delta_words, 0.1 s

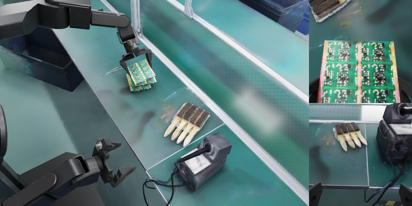R -94 736 402, 79 36 50, 54 -1 -84, 99. L -61 761 845, 35 74 -57, -91 14 -38, 97. Camera 863, 0 76 65, 100 0 0

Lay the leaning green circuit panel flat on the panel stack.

R right 0 L right 7 up 10 away 13 tipaway 1 tipright 1 close 17
